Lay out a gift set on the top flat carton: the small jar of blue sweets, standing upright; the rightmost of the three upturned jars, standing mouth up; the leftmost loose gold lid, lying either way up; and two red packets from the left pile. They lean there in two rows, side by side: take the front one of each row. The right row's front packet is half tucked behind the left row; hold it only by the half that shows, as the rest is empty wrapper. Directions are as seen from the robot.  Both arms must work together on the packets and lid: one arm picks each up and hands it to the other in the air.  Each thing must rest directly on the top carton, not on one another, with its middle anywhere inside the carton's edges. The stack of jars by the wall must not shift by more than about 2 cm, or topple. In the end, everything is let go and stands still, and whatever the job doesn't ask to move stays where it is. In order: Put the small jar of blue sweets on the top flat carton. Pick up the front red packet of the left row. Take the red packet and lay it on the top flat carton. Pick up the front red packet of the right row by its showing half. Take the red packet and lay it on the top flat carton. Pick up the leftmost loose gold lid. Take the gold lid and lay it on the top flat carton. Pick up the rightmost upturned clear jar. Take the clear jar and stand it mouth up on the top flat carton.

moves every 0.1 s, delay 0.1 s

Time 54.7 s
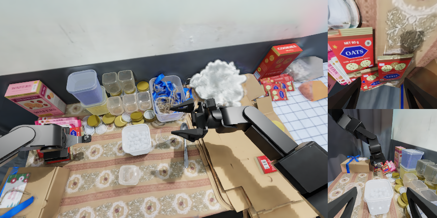C560 R506604301400498498498500600078e606593250 L400645290461591510519519404067e377561235

L502504496
L501501498
hold
hold
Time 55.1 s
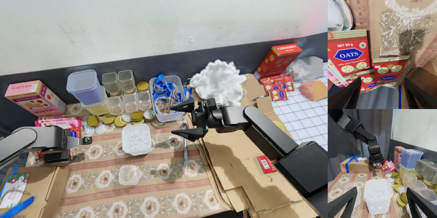C560 R507604301400499498498499600078e606593250 L401646289461592509519518403067e377561235

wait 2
L501502499
L501505498499500498500
L502506498
L500506498499500499500
L502507498499501498500
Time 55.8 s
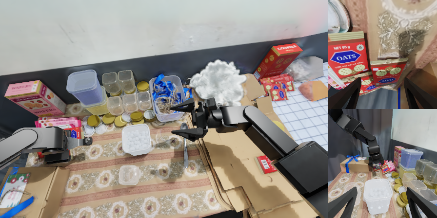C560 R507604301400499498498499600078e606593250 L401648289463593509519517403067e377561235

L501505498
L501505498499500498500
L501506498
L499505498499500499500
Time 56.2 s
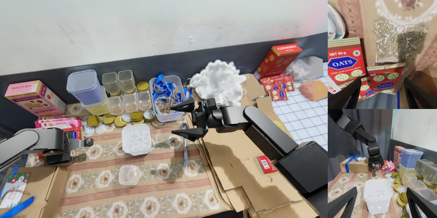C560 R507604301400499498498499600078e606593250 L402650289466594509518516403067e377562235

L500506498
L500507500
L501506500
L501506500
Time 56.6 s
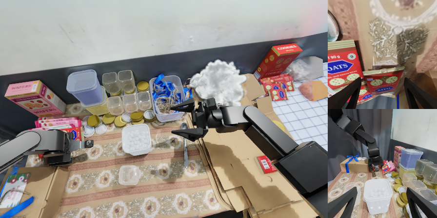C560 R507604301400499498498499600078e606593250 L402652288467594508518515403067e378563235

L499506501
L500500500
L500500500
hold
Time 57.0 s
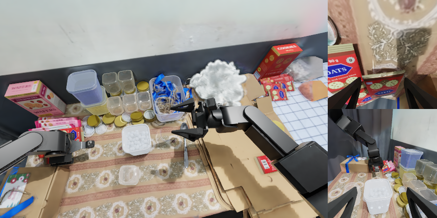C560 R507604301400499498498499600078e606593250 L402653288466594508518515403067e378564235

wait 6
L501501501498500501500
L501501501496500503500
L501502502495500504500
L502501503496500503500
L502501505
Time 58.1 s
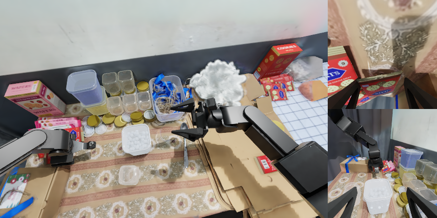C560 R507604301400499498498499600078e606593250 L402655287462593501518509402067e380566237

L500500505
L498499505
L498500505
L498500505
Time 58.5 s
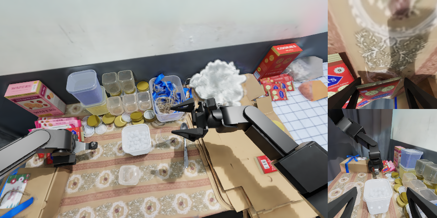C560 R507604301400499498498499600078e606593250 L403656286462593500518508402067e381567237

L498499505
L498500505
L498501505
L500500500500500500500
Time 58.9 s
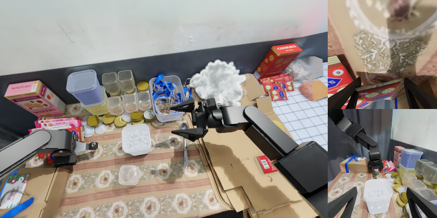C560 R507604301400499498498499600078e606593250 L403657287462593501518508402068e381567238

hold
L500499500
L499497502
L499496501
L499496502
L499497502
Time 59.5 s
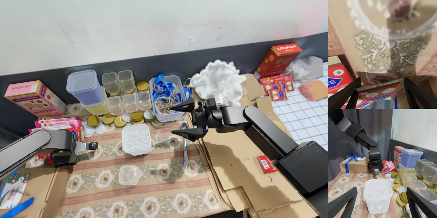C560 R507604301400499498498499600078e606593250 L403657287463593501518508402068e381567238

L499497502
L499496502
L499496502
L499497501
L498498501
L498498502
L497499503
L498500502500500500495
L498499502500500500495
L497499503501500501492
L497499503501500501492
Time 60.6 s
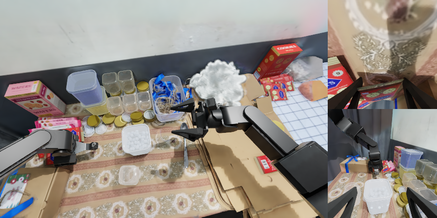C560 R507604301400499498498499600078e606593250 L403657286463593500518508402060e381567238

L498499502500500500492
L498499502500500500495
L498499503501500501495
L498499503501500500506
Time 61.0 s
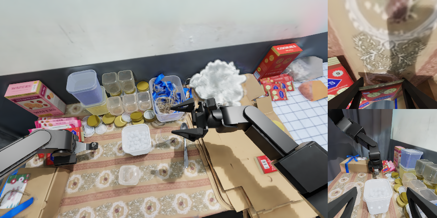C560 R507604301400499498498499600078e606593250 L403657286463593500518507402060e381567238

L499499502
L499499502
L499499502
L499499502
L499499502
L499499502
L499499502
L501498502
L503498502
L512498503
L520497504
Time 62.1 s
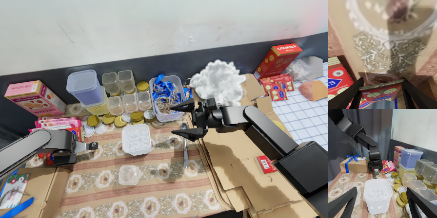C560 R507604301400499498498499600078e606593250 L402656287461592500518508402060e382568238

L534499504
L544500505501501497500
L545500505500501497500
L542499504500502497500
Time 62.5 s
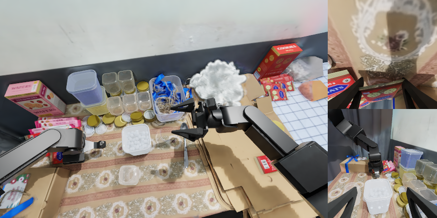C560 R507604301400499498498499600078e606593250 L413656288461592499519508402060e385573239

L531498504
L523498502
L512499501501501497514
L509499501501501495512e497494507
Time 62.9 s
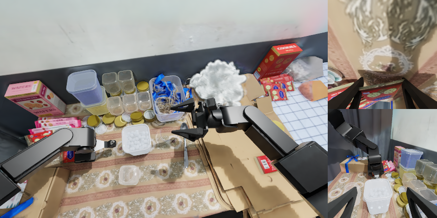C560 R507604301400499498498499600078e606593250 L420657289462593500518508402064e387576241

L502499500500501490507e489485504
L500500496499502484500
L493500495499501482500
L488500496499501481500
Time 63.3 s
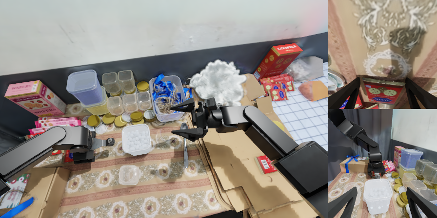C560 R507604301400499498498499600078e606593250 L423657289485599502516505401071e384571241

L481500497499499488500
L481500497498498494500
L492501496499499496500
L494500498
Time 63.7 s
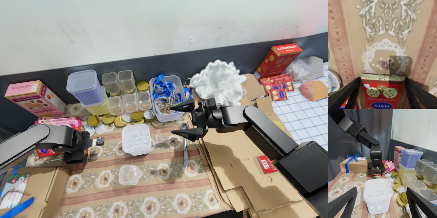C560 R507604301400499498498499600078e606593250 L420657289500600501517501401071e380566240

L494499498
L495499497
L495499497
L496500496
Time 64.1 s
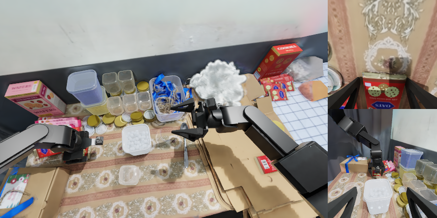C560 R507604301400499498498499600078e606593250 L419657289500600501517501402071e380566240

L499501497
hold
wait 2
L498502499
L496504500
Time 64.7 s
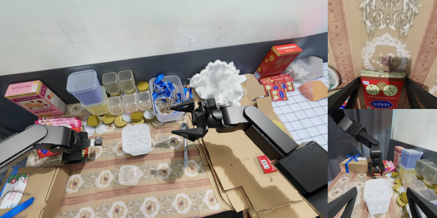C560 R507604301400499498498499600078e606593250 L418657289500600501517501401071e380565239

L496503500
L497502500499499501495
L498501500499499501495
L498501500499500500492
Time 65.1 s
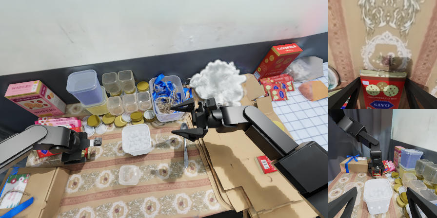C560 R507604301400499498498499600078e606593250 L418658288500600501517501401066e380565239

L499501501500500500492
L498501501500499500492
L499501501500499500495
L499501501500499500495
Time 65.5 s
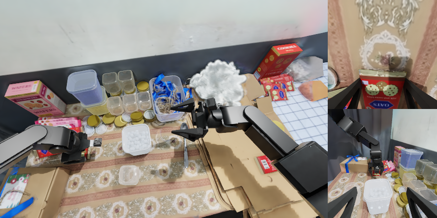C560 R507604301400499498498499600078e606593250 L418658288500600501517501401063e380565239

L499501501500499500506
L498501501
L498501501
L499501501
L499501501
L498501501
L498501501
L498501501
R500500499 L498498501
R501501499 L499496501
R501501498 L499485501
R501502498 L500475501
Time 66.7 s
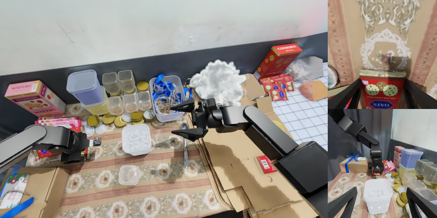C560 R507604301400499498498499600078e606593250 L417656288499600499519500402063e379564239

R501502498 L505462504502502498500
R501502499 L512456503502502495500
R501502499 L528456507503503487500
R501502499 L539459509504503481500
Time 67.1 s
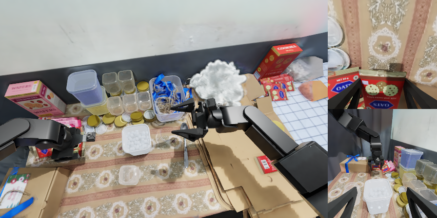C560 R507604301400499498498499600078e606593250 L420642288507600499519498402063e376558237

R501502499 L551463512505503475500
R501502499 L556464514506504472500
R500501499 L556465515506503472500
L559464515505502471500
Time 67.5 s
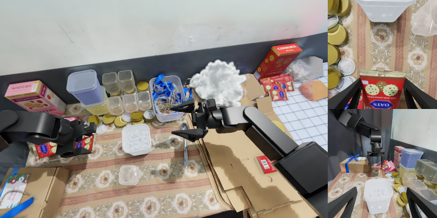C560 R507604301400499498498499600078e606593250 L439630291543590504516496401063e375557237

L564465515506503469500
L564464515506503469500
L561464515505502470500
L561464514505502469500
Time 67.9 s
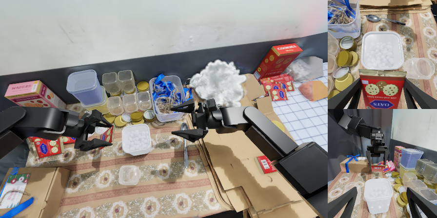C560 R507604301400499498498499600078e606593250 L463617295577563506512495401063e380566238

L559464515506502469500
L558465516505502470500
L555467515504501472500
L553468515505501473500e543541511
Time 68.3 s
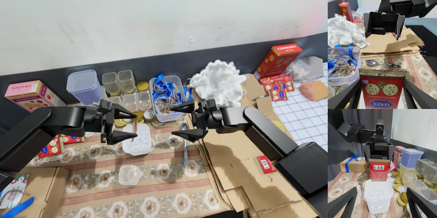C560 R507604301400499498498499600078e606593250 L485605299597525507508496400063e391580240

L539474511504501479500e536531509
L528481510502500485500
L513490506501501494500
L504493506
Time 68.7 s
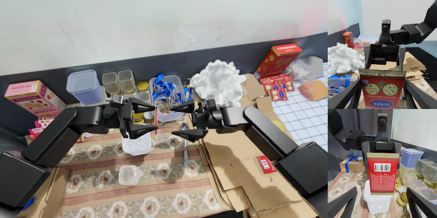C560 R507604301400499498498499600078e606593250 L496599301600505507507497400063e401589242

L504492505
L504492503
L504492503
L504492503
L504493503
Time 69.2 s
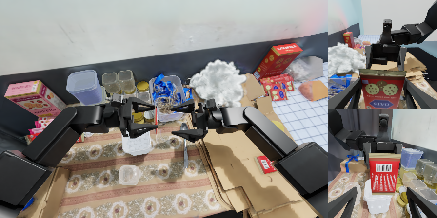C560 R507604301400499498498499600078e606593250 L496598302600504506507498400063e401589243

L503496501
L502498500
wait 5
R496500502
R492500503
R483500505
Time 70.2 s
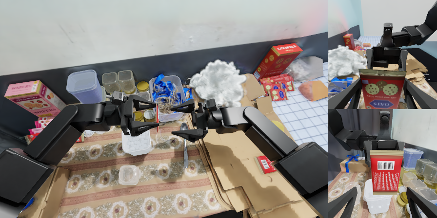C560 R507605301400499499499499600078e605594250 L497597302600504506506499400063e402590244

R475500507500499501500
R470497506
R472495506
R479495505
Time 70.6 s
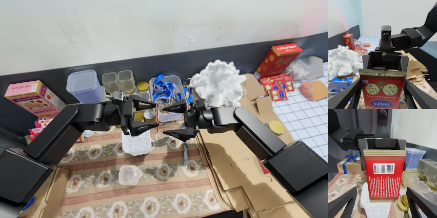C560 R498606302400499499499500600078e600596252 L497597302600504506506499400063e402590244

R484496504
R490496504
R494495505
R495496504502499500495
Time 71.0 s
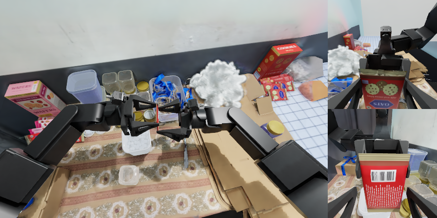C560 R495606302400499499499501600078e597597253 L497597302600504506506499400063e402590244

R495495504502499500495
R495494504501499501490
R495494504501499501490
R496496503501500501490
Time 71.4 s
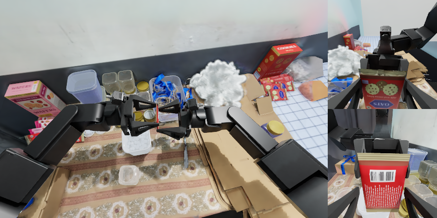C560 R495605303400499498498499600066e597597253 L497597302600504506506499400063e402590244

R498498501500500501490
R499499501500500500490
R499499501500500500490
R499498501500500501495
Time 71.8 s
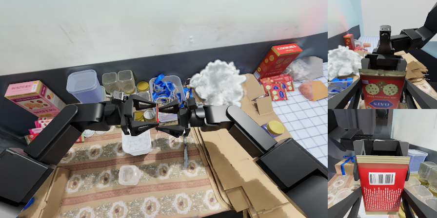C560 R494605302400499498498499600062e597597254 L497597303600504506506499400063e402589244

R499499501500500501495
R499499501500500500495
R499498501500500500505
R500498501
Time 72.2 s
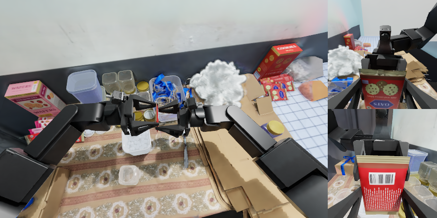C560 R494605303400499498498499600062e597597254 L497597303600504507507499400063e402589244

R500498501
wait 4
L500500499500500500517
L500500499500500500517
L500500500500500500511
R501502498
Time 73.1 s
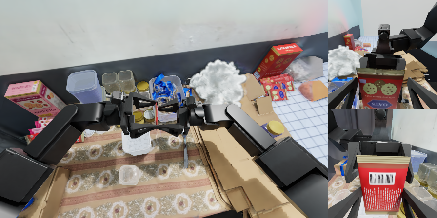C560 R494605303400499498498498600062e596597255 L497597303600504506506499400079e402589244

R501502498
R502502498
R501502498
R501502498
R501501499
R503501499 L497500500
R504501499 L494500500
R514502498500500499500 L482501500500498501500
R524503497500500497500 L471503500499497503500
R541511493500500488500 L453514501496492509500
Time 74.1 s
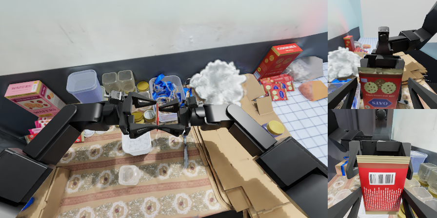C560 R497605303400499497497499600062e601595254 L493597302600503507507499400079e399587241

R549514486502499482500 L445521501494488513500
R553517478503498475500 L439528500491484517494
R552519473503498470500 L438529501490481519494
R551518469504496469500 L437530500490481520493
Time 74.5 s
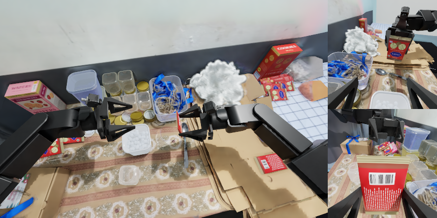C560 R518613298406535497496497600062e616585250 L471608305592526528531491405073e388578231

R550519467503495470500 L439528499490481520500
R549519467503495470500 L439528500490481520500
R549519467502496469500 L439526499490482519500
R549518466502496469500 L439527501490482519500
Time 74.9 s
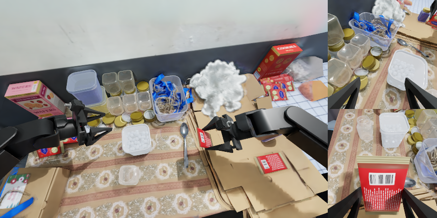C560 R540623288433575497491496599062e629572245 L446621306570555546560490421070e380568222

R549518466502495470500 L439527501490482519500
R549519467502495469500 L444527504491483517500
R549520468502496469500 L448528506492485515500
R542522470501496474500 L461528514495490511500
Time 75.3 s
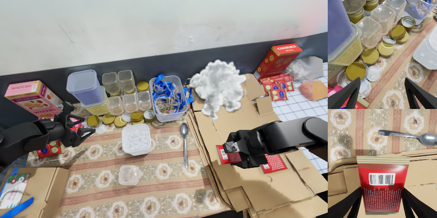C560 R562632278475597499485497599062e636564241 L425632308542575551579498438070e378565219

R538525472500497477500 L474528521497494506500
R524531481500498485500 L487524527499496502500
R513538486499498492500 L493524523
R506538492498501496500 L494518514
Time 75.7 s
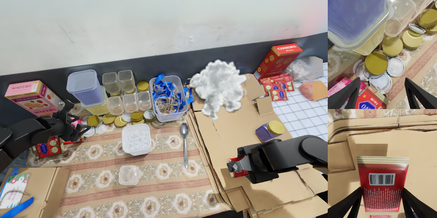C560 R574643272499600502481498598062e636564239 L418641316535578551582501443070e381569224

R499535493 L494510509
R500524495 L496504504
R502516495 L498502503
R501509496 L500501502
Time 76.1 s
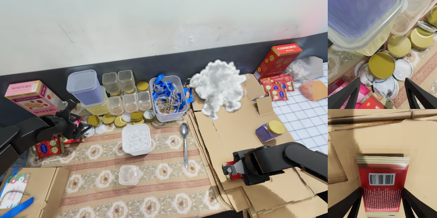C560 R574652271499600500482500598062e633569239 L417644318534579551583500444070e382571227

R499506496 L500500502
R499504496499499500518 L500500502
R499503496499499500518
R500494497500500499513
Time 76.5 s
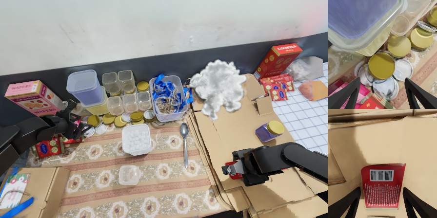C560 R574653271499600500482500598077e633569239 L417644318534579551583501444070e382572227

R500485497
R497471496
R500460498
R504464502
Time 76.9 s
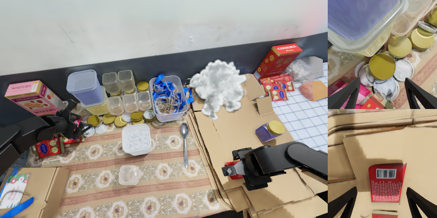C560 R573645268500600497483503598079e635567238 L417644318534579551583501444070e382572227

R502473504
R500484506
R500490508
R502494506
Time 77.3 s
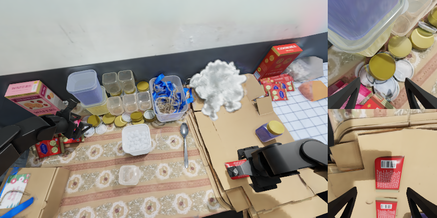C560 R573639268499600498482502598079e637563238 L417644318534579551583501444070e382572227

R501494505
R502495506
R502495506
R502496505
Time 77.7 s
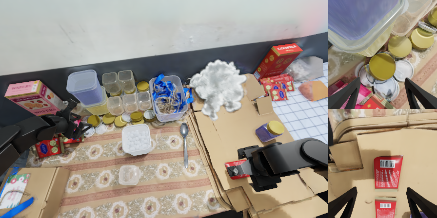C560 R573639269499600499482501598079e637563238 L417644318534579551583501444070e382572227

R501497502
hold
hold
hold
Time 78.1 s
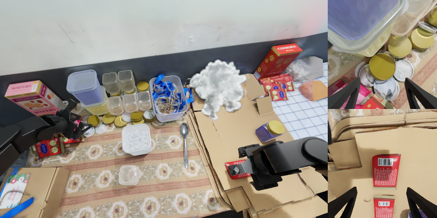C560 R573638269499600499482501598079e637562238 L417644318534579551583501444070e383572227

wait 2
L501503502
L502505504
L505510507
L506513509
L507515509
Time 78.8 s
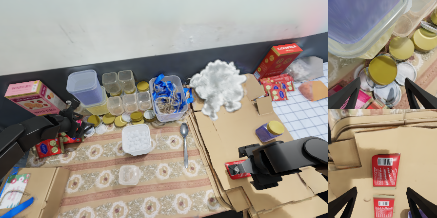C560 R573638270499600499482501598079e637562238 L419647321534579551582501443070e384574230

L506514508
L504512507
L503511507
L502508505
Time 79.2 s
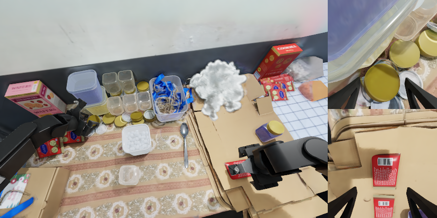C560 R573638270499600499482501598079e637562238 L421652324534579551582501443070e387578233

L501506503
L500503500
L500502499
L500502499500500499495
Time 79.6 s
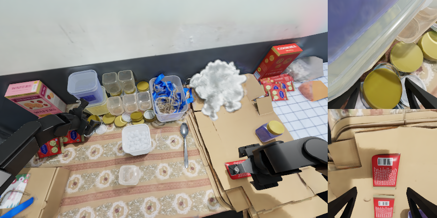C560 R573638270499600499482501598079e637562238 L421653325534579551582501443070e388579235

L500502499500501499495
L499502498499500500492
L499500500500500500492
L500499500500500500492
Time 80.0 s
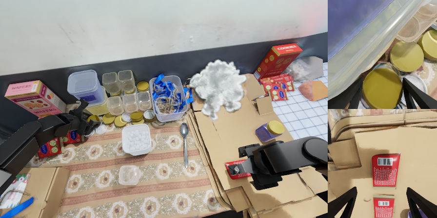C560 R573638270499600499482501598079e637562238 L421654325535579551582501443058e389579235

L500500500500500500492
L501499500500500500492
L500500499500500500495
L501499500500500500506
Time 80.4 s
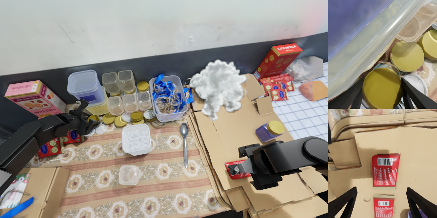C560 R573638270499600499482501598079e637562238 L421654325535579551582501443056e389579235

hold
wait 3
R493496503499500505500 L500498498
R485493507499501510500 L500496496
R473487517500502518500 L501490489
